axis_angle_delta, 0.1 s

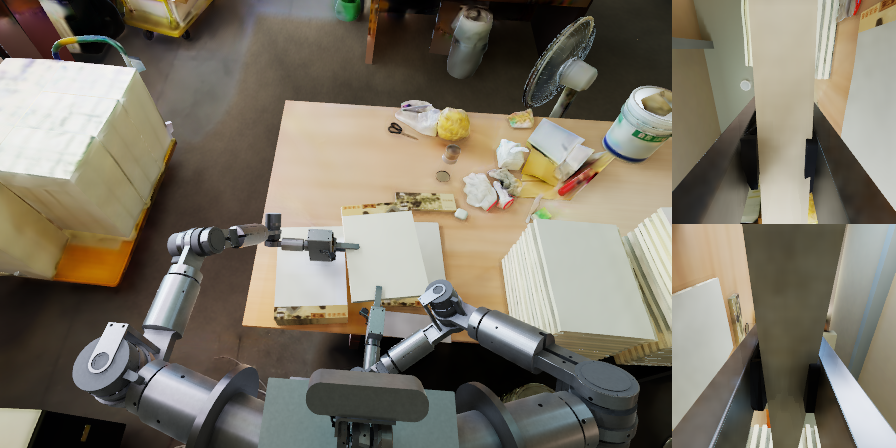R 396 -74 215, 100 -8 1, -1 0 100, 14. L 553 11 216, 1 -100 0, 0 0 -100, 14. Camera -85 42 1425, 52 3 -85, 7 -100 1

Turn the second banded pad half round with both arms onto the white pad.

right position: 0.0 1.1 0.0; rotation: 0.03 0.11 -0.99 4.7; gripper: 0.0
left position: 0.6 -0.4 -0.2; rotation: 0.09 0.11 -0.99 5.1; gripper: 0.0
